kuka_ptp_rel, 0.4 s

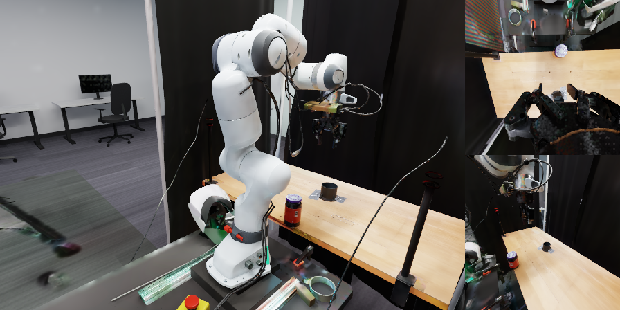R joints 1 -20 3 -132 -1 110 1, 434 21 356, -4 -4 -100, -4 100 -4, 65. Camera -542 -565 696, 60 73 -34, 77 -63 0

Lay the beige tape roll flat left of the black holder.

PTP_REL {A1 -1.61, A2 -3.38, A3 -2.14, A4 -6.37, A5 -0.80, A6 1.94, A7 -2.07}
GRIP(33.5)
